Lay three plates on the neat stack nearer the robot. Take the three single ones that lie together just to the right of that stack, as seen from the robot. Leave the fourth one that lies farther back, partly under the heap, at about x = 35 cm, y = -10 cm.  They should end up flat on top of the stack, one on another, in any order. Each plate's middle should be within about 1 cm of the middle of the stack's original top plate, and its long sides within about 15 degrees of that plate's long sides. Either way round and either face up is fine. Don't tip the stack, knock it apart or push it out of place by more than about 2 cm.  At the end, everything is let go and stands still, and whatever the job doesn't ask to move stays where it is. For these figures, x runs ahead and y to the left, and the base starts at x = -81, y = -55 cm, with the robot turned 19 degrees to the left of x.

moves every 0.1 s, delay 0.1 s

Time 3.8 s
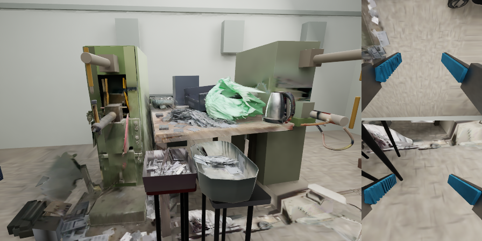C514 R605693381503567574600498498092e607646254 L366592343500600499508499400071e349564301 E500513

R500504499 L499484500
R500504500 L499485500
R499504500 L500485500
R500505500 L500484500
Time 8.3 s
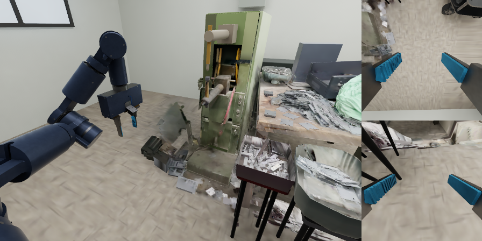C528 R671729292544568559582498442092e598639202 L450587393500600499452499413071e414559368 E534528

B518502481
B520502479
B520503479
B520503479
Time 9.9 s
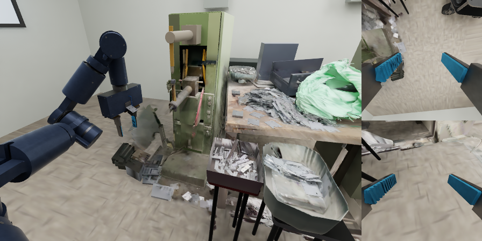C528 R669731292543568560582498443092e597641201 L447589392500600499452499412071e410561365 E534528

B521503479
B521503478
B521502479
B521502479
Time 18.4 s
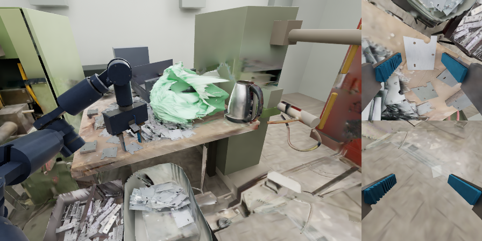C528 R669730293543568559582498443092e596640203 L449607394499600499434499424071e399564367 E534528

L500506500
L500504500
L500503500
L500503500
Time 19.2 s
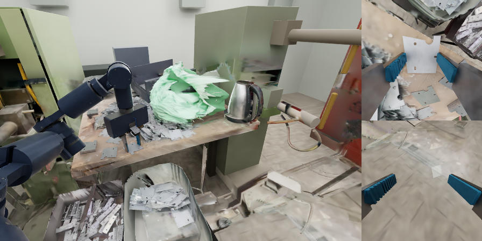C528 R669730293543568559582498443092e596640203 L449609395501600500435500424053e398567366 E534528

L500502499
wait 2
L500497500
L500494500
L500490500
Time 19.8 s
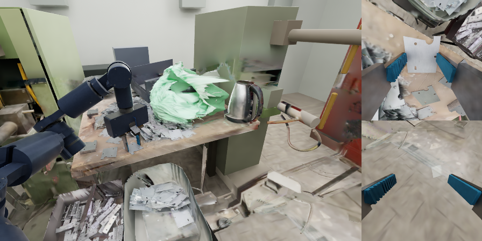C528 R669730293543568559582498443092e596640203 L449609395500600500435500424052e398566366 E534528

L500486500
L500485500
L500486500
L500489500
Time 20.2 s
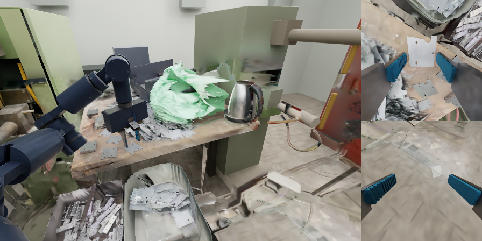C528 R669730293543568559582498443092e596640203 L449603395500600500435500424052e400563367 E534528

L500495500
hold
hold
hold
L500503500500500501518
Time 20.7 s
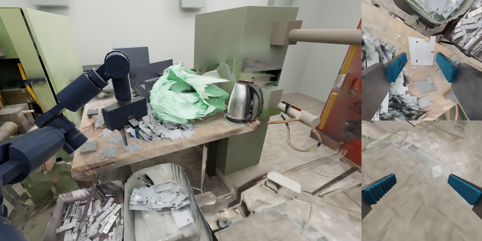C528 R669730293543568559582498443092e596640203 L449601395501600500435500424052e400562367 E534528

L500506500500500501518
L500506500
L499506500
L499505500
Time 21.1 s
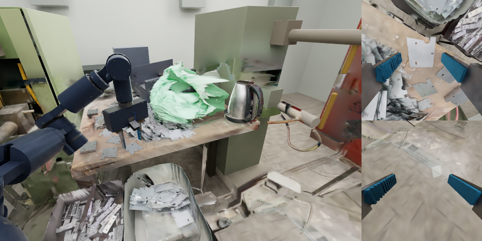C528 R669730293543568559582498443092e596640203 L449604394500600499434499425070e400563367 E534528

L500505500
L500504500
L500503500
L500503500
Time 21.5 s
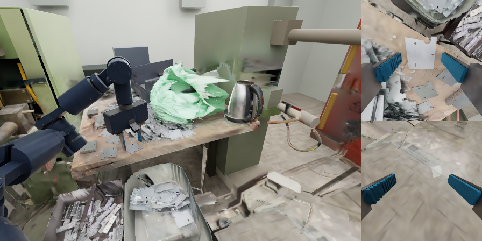C528 R669730293543568559582498443092e596640203 L449606394500600499434499425070e400565367 E534528

L500502500
L500502500
L500502500
L500502500
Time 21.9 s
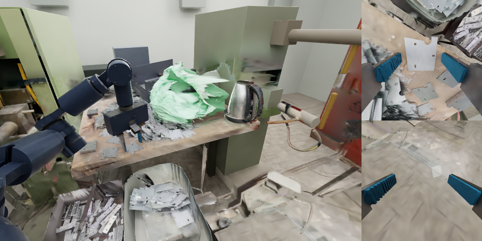C528 R669730293543568559582498443092e596640203 L450607394500600499434499425070e399565367 E534528

L500502500
L499502500
L499502500
L500502500
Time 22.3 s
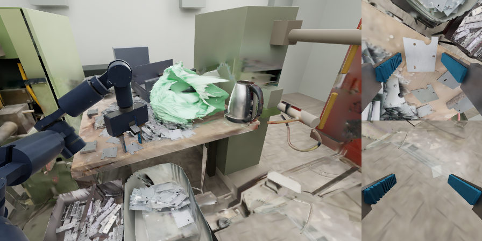C528 R669730293543568559582498443092e596640203 L449608394500600499434499425070e399566367 E534528

hold
L500501500
L500502500
L500502500
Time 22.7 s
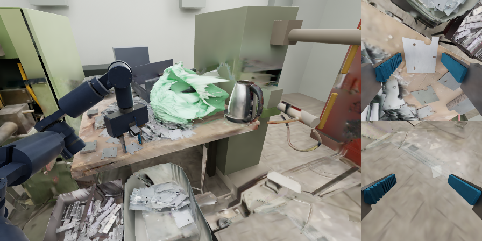C528 R669730293543568559582498443092e596640203 L449609394500600499434499425070e399566367 E534528

L500502500
hold
L500501500
hold
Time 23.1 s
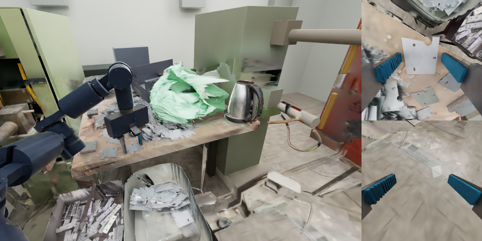C528 R669730293543568559582498443092e596640203 L449610394500600499434499425070e398567367 E534528

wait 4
L500500500
L499500500500500500481
L500500500500501500481
L500500500500501500494
L500499500500500500494
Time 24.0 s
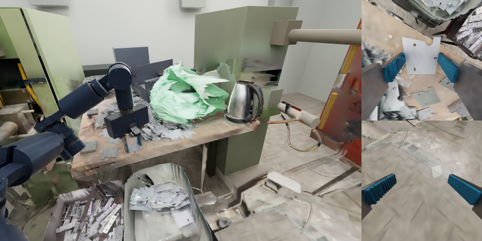C528 R669730293543568559582498443092e596640203 L450610394500600500434500425057e398567366 E534528

L500499500500500500495
L500496500500500500505
L500493500
L500489500
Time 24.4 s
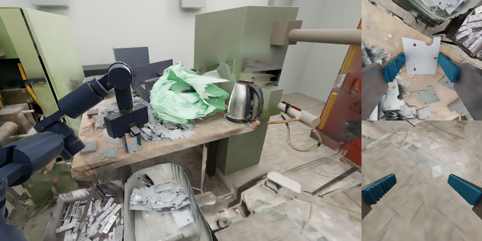C528 R669730293543568559582498443092e596640203 L449609395500600500434500424057e399566367 E534528

L500487500
L500486500
L500485500
L501486501
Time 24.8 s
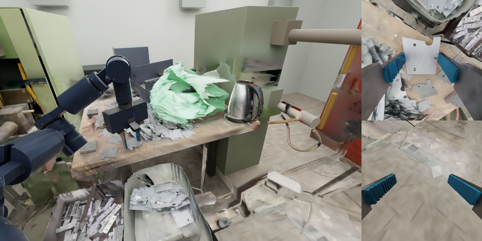C528 R669730293543568559582498442092e596640203 L449604394500600500435500424057e400564367 E534528

L501492500
L500498500
hold
hold
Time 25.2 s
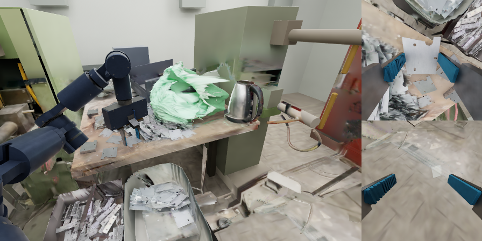C528 R669730293543568559582498442092e596640203 L449601395500600500434500424057e400562367 E534528

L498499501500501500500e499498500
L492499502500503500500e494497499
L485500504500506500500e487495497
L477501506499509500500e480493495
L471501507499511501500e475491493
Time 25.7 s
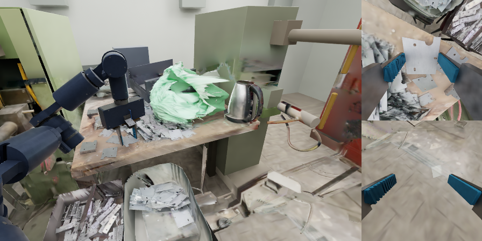C528 R669730293543568559582498442092e596640203 L444601396499600500429499430057e396561366 E534528

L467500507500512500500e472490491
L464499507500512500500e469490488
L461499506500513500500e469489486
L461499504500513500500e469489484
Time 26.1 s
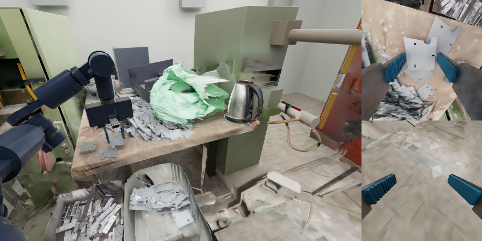C528 R669730293543568559582498442092e596640203 L428601399499600499414499449053e383556361 E534528

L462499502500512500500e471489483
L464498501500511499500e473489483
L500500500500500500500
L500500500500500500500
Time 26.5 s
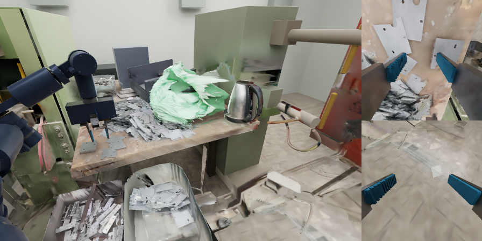C528 R668730294543568560582498443092e596640203 L416602399499600499410499457053e373552355 E534528

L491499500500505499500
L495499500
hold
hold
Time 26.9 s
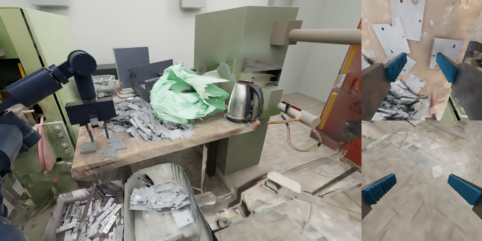C528 R669730294543568560582498443092e596640203 L415601399500600499408500462053e373552355 E534528

hold
L505500500500498500500e504501503
L517499500500494500500e512503508
L529498500500490500500e521505513
L535498499500488500500e526505514
L533498498501490500500e524504512
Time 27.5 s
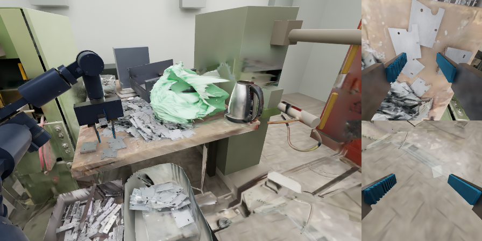C528 R669730294543568560582498443092e596640203 L424601399500600499413500451053e379554359 E534528

L522497498501494500500e516503508
L508498499e507501503
hold
hold
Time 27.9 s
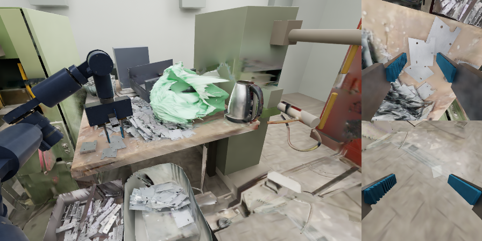C528 R669730294543568560582498443092e596640203 L432601398500600499417500444052e385555362 E534528

hold
hold
L499506501500500500518
L499511502500500500518
L499513501499500502500
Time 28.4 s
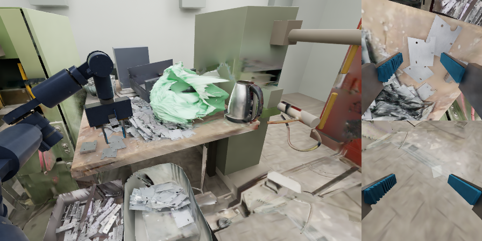C528 R669730294543568560582498443092e596640203 L432602399500600499417500444069e385556362 E534528

L499512500498500503500e510517505
L499507500e510517505
L500507499
L500508500
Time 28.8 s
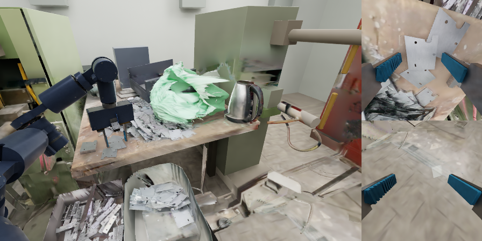C528 R669730294543568560582498443092e596640203 L431607399497600498417496444071e387561363 E534528

L500506500
L500504500
L500502500
L500502500e504507501
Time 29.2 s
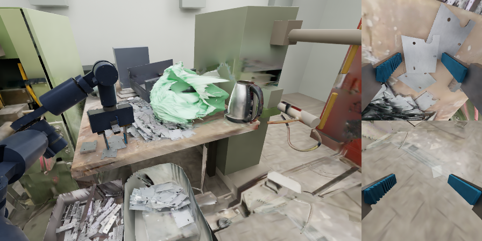C528 R669730294543568560582498443092e596640203 L431609399497600497417496444071e386563363 E534528

Le504507501
L500502499
L500500500500500500480
L500500500500500500480
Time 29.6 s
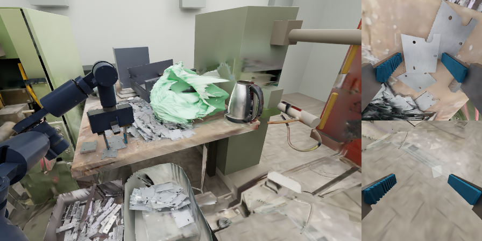C528 R669730294543568560582498443092e596640203 L431610399498600498417497444057e387564363 E534528

L500500500500500500495
L500499500500500500495
L500500500500500500494
L500496500500500500505
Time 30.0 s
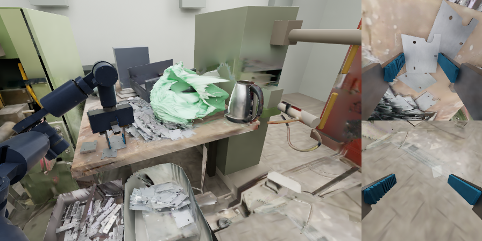C528 R669730294543568560582498443092e596640203 L431610399498600498417497444057e387564363 E534528

L500492500
L500489500
L500486500501500499500
L501485500501500498500
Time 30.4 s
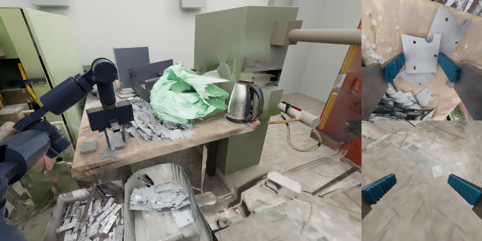C528 R669730294543568560582498443092e596640203 L431606399498600499417497444057e387563363 E534528

L501486500501500498500
L500490500
L500496500
hold
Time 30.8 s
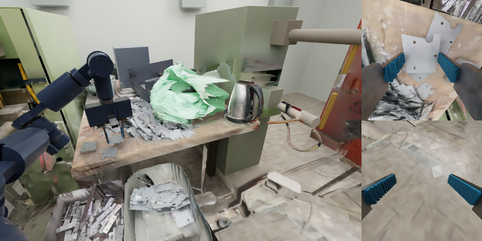C528 R669730294543568560582498443092e596640203 L431602399499600500417499444057e387561363 E534528

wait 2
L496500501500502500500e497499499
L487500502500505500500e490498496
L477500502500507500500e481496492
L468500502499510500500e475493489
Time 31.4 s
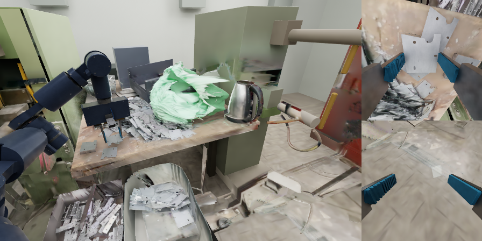C528 R669730294543568560582498443092e596640203 L427602399499600500414499449057e384560362 E534528

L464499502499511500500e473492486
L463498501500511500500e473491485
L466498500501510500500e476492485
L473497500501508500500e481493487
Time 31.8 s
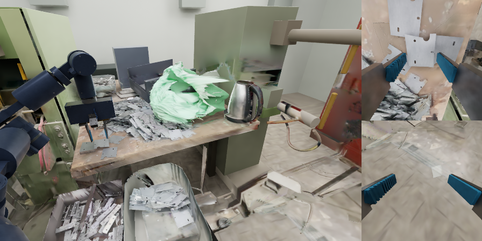C528 R669730294543568560582498443092e596640203 L412601400500600499406499465053e374557356 E534528

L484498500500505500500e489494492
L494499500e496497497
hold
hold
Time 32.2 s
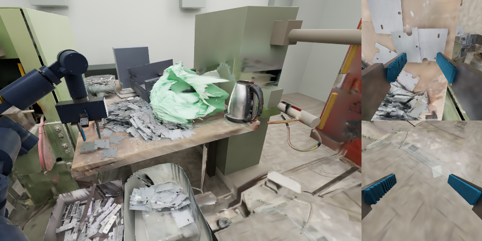C528 R669730294543568560582498443092e596640203 L407601400500600500404500471053e370555353 E534528

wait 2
Le500500500
L500500500500497500500e501500501
L501500500500493501500e502500502
L502501500499491501500e504500503
L502501500499489501500e505501504
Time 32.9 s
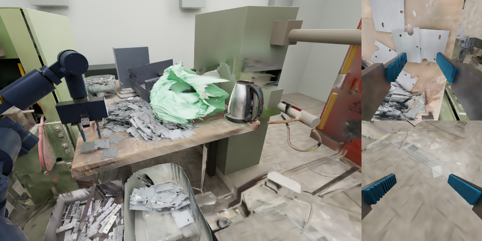C528 R669730294543568560582498443092e596640203 L407601400500600499407500464053e370556353 E534528

L503501500499487502500e506501504
L504501500499485502500e507501505
L504501501500483502500e507502505
L504501501500481503500e508502506
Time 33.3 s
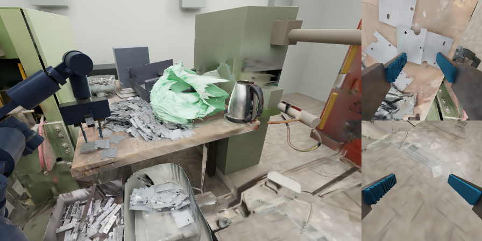C528 R669730294543568560582498443092e596640203 L408602400497600497417496444053e373556355 E534528

L504500500500480504500e510501506
L504500500500479504500e510501506
L505501500500478503500e510502506
L505500500501478504500e510502506
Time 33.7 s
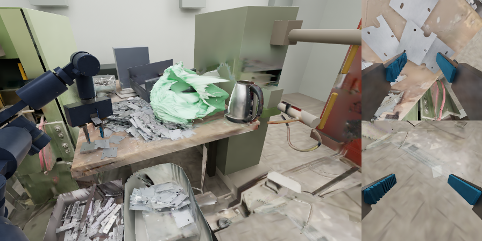C528 R669730294543568560582498443092e596640203 L410602400492600495444492417053e377557358 E534528

L505500500501478505500e511501506
L506499501502478504500e511501506
L505499501502478504500e511501505
L505499500502479504500e511501505
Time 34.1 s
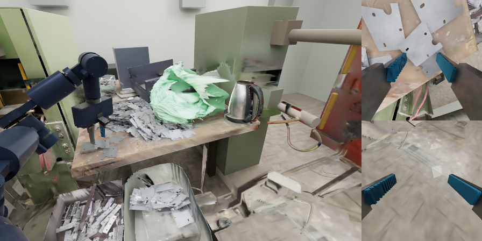C528 R669730294543568560582498443092e596640203 L412602400487599494478491403052e382558361 E534528

L505498500503480505500e511500505
L505498500503480505500e511500505
L505498500503481504500e510500504
L504498500503483504500e509500504
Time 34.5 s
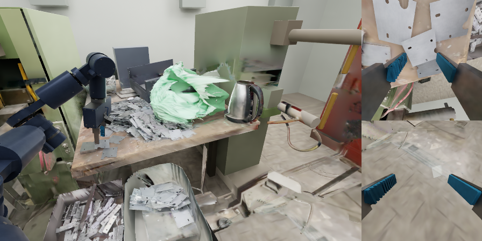C528 R669730294543568560582498443092e596640203 L414602400483598493506494400052e386558362 E534528

L504498500502485503500e509500503
L504498500502487503500e507499503
L503498500503489503500e506499502
L502498500502491502500e504500502
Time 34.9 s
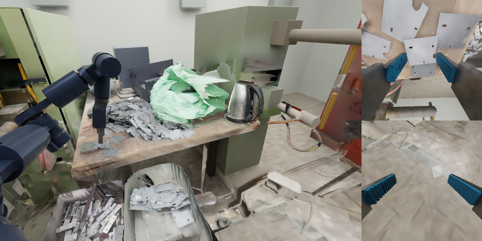C528 R669730294543568560582498443092e596640203 L416601400479597492531500405052e390558364 E534528

L502499499501493501500e504500501
L502499500501497501500e502500501
Le501499500
hold
